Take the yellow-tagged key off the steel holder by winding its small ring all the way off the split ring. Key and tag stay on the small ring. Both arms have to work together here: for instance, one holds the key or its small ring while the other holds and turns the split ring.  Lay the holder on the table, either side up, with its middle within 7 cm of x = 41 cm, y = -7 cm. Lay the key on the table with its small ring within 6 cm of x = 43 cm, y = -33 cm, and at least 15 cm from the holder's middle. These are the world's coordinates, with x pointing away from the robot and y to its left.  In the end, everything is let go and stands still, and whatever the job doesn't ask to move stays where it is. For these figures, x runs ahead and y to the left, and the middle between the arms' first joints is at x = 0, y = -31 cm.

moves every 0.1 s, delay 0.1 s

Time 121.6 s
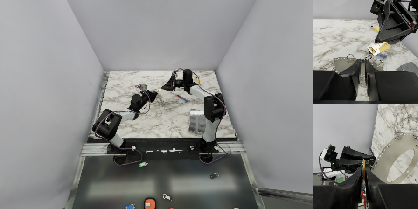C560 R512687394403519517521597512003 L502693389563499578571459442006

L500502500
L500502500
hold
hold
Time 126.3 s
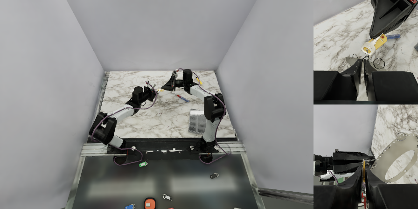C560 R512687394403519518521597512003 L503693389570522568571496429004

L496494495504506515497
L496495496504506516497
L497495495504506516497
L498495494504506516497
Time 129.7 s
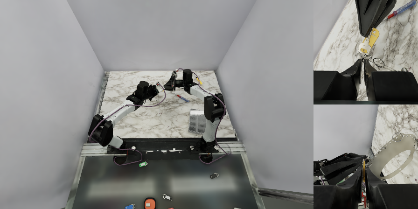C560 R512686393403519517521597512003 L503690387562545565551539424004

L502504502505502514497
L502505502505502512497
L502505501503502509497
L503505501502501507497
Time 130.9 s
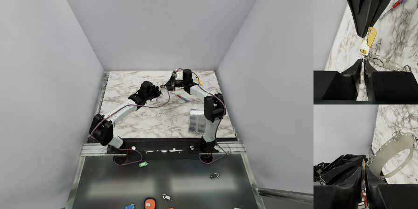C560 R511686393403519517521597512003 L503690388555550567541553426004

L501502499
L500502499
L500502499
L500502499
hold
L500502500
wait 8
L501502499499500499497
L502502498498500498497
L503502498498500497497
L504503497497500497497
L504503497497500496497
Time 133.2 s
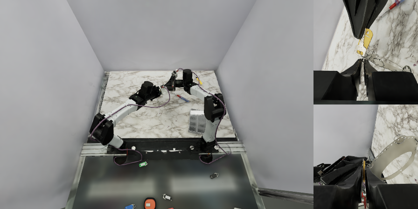C560 R512687394403519517521597512003 L504691387557551565542550424004

L502501497499499496497
L501501497499499497497
L500501497
L500500497
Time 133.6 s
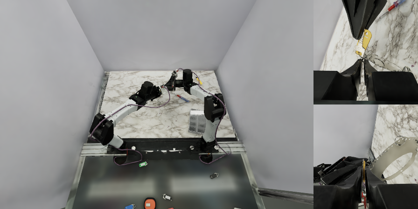C560 R512687394403519517521597512003 L504691387557550565543549424004

L500500498
L500500497
L499500497
L499499498
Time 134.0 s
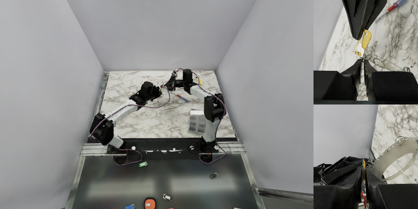C560 R512687394403519517521597512003 L505691387558550565544548424004

L499499498
L499499498
L499499498
L499499498
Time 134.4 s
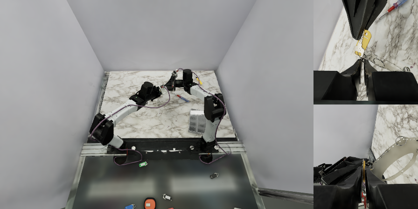C560 R512687394403519517521597512003 L505692386558549565544548424004

hold
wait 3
L498501499499500498497
L497501499499500496497
L496502500498500494497
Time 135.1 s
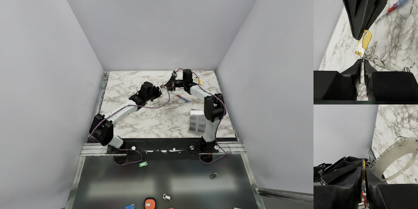C560 R512686393403519516521597512003 L505691386559549565544547424004

L496502502497500492497
R500500502 L496502503496500490497
R500500503 L496503504495500489497
R500500503 L496502504495499488497
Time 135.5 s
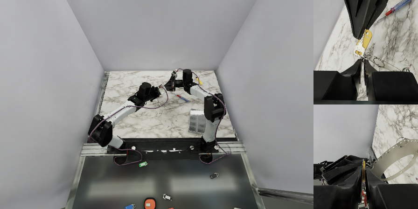C560 R512686393403519515520597512003 L504691385562546564547543423004

R500500502 L496502504494499488497
L496502504494499487497
L496502504493499486497
L496501503493499485497
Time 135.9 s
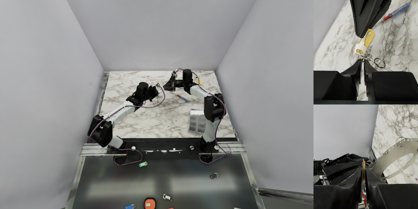C560 R512687393403519516521597512003 L504691386567542562552534421004

L496501503493499485497
L497501502493499484497
L497501502493499483497
L497501503494499487497
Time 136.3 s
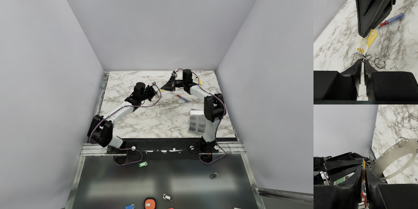C560 R511687393403519517521597512003 L503691386571536560556521420004

L497501503496499491497
L497501503498499495497
L497501503
L497501504
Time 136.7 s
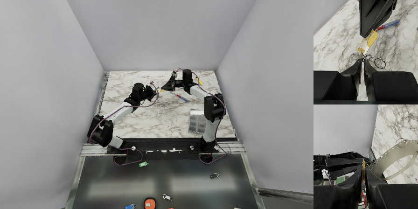C560 R511687393403519517521597512003 L503691386574532559558514420004

L497501504
L497501504
L497501504
L497501503
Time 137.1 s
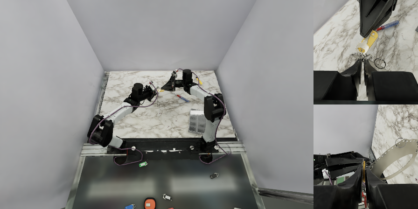C560 R511687393403519517521597511003 L503691386575531559558512420004

L498501503
L498501503
L499501503
L499501502
L499501502
L499501502
L499501502
L499501502
L499501502
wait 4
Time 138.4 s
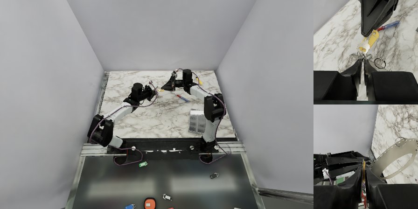C560 R511687393403519517521597512003 L503691386575531559559512420004

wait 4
L500500499
hold
L499500498
L499500498
L499501498
L499500498
L499500498
L499500498
L499500498
L499501498
L499501498
L499500498
L499500498
hold
hold
hold
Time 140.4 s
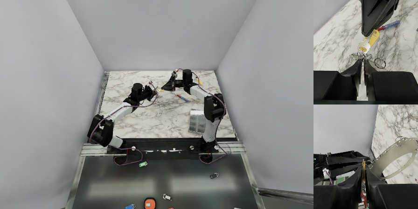C560 R511687393403519517521597512003 L503691386574530559559512420004

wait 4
R499500501
R499500502
R498500502
R497500503
R496500503
R495500504
R495500505
R494500505
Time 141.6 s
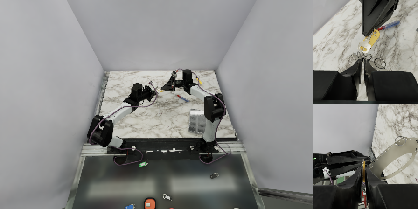C560 R511687393403519516521597512003 L502691386574531559559512420004

R493500506
R492500506
R492500507
R491500507
R492500507
R492501507
R492501507 L502502500
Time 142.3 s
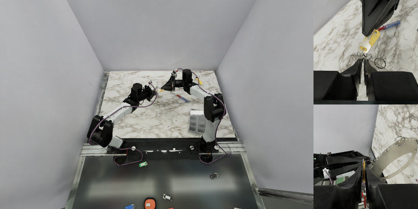C560 R511686393403519516521597512003 L502691386574530560559512420004

R492501506 L502501500
R494501506 L502501500
R496502504 L502501499
R498502503 L503501499
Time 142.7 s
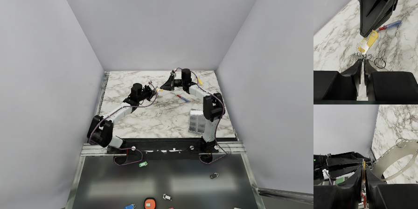C560 R509686394403519516521597513003 L502691387573531561560513421004

R499501502 L503501498
L503501498
L502501499
L502501499
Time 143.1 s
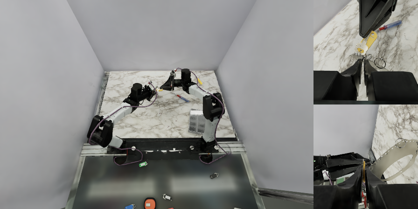C560 R509687394403519516521597512003 L502691387573531561560513421004

hold
L502501499
hold
R500500502
R499500502
R498500502
R498500502
R498499502
R498499502
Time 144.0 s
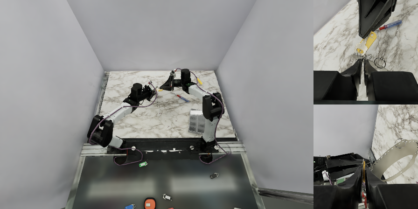C560 R509687395403519516521597511003 L501691387573531561560513421004

R498498502
R499498502
R499498502
R499498501
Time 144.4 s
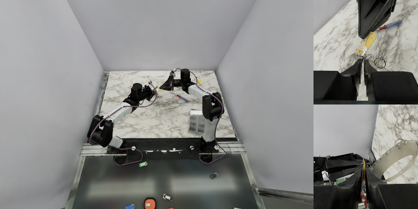C560 R508687395403519516521597511003 L501691387573531561560513421004

R499498501
R499498501
R500498502
R500498502
R500499502
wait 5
R501499501
R502500500
R503500500
R503500500
R504501500
R505501499
R505501499
R506501499
R507501499
R507501498
R508502498
R509502498
R509502498
R508502498
R508502498
R508502498
R508502498
R507501498
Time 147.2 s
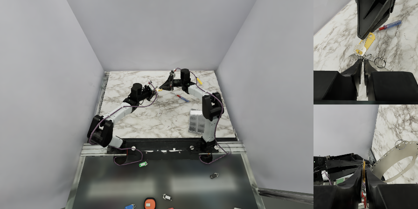C560 R508687395403519516521597512003 L502691387574531560560513421004

R506500498
R505499499 L499499501
R505499499 L499499501
R505499499 L498499501
R505499499 L498499501
R505499498 L498499501
R506499498 L498499501
R506499498 L498499501
R507499498 L498499502
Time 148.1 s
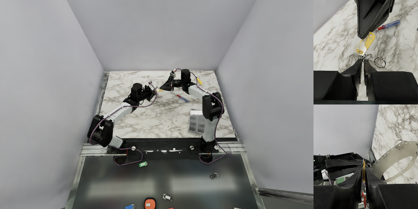C560 R509688394403518515520597512003 L502692386574531559559512420003

R506499498 L498499502
R505499498 L498499502
R505500498 L498499502
R505500498 L498498502
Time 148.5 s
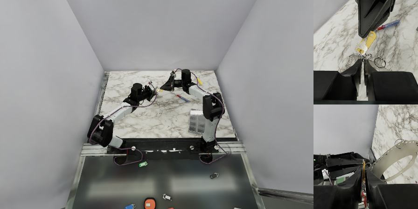C560 R510688394403518516520597512003 L502692386575531559558512420003

R504499498 L498498502
R504499499 L498499502
R503500499 L498499502
R503500499 L498499502
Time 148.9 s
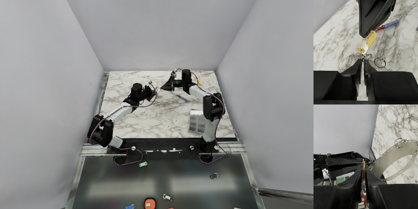C560 R510687394403518516520597512003 L502692386575531559558512420003

R503500499 L498499502
R502500499 L498499502
R502500499 L498499502
R502500499 L498499502
R503500499 L498499502
R503500499 L498499502
R504500498 L497499502
R504500498 L497499502
R504500498 L498499502
R504501498 L497499503
R504501498 L497499503
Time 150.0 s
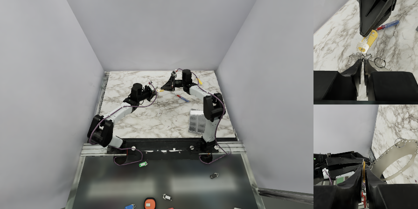C560 R511687394403518516521597512003 L502692386575531559558512420003

R505501498 L497499503
R504501498 L497499503
R504501498 L497499503
R503501498 L497499503
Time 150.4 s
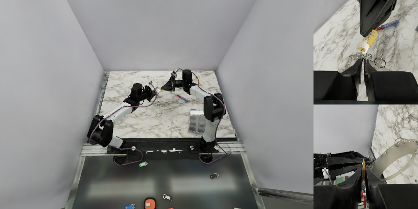C560 R511687393403518516521597512003 L503692386575531558558512419003

R503501499 L496499503
R503501499 L496499503
R503501499 L496499503
R503501499 L496499504
R503501499 L496499504
R503500498 L496499503
R503500498 L496499503
R504499498 L496499503
R504499498 L496499503
R504499498 L496499503
R504500497 L496499503
R504501497 L496499504
R505502497 L496499504
R504502498 L496499504500497501497
R504503498 L495499504500497501497
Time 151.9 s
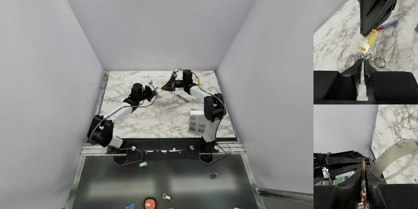C560 R512687393403519517521597513003 L503692385576531558557512419003

R504502498 L495499504500497501498
R504502498 L495499505501497501497
R504502498 L495498505501497501498
R503502498 L495498505501497501498
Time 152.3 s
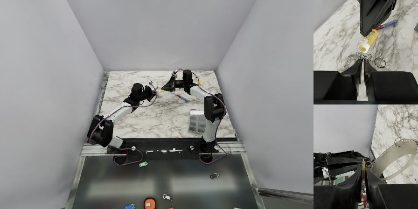C560 R512687393403519517521597512003 L503692385576531557557511419003

R503501499 L495498505501496501498
R503502499 L495498505501496501498
R503502499 L495498505501496501498
R503501499 L495498505501496501498
R504501498 L495498505501496501498
R504501498 L494498505501496501498
R505501497 L494498505501496501498
R505501497 L494498506501496501498
R505501497 L494498506501496501498
R505501497 L494498506501496501498
R505501497 L493498506501496501498
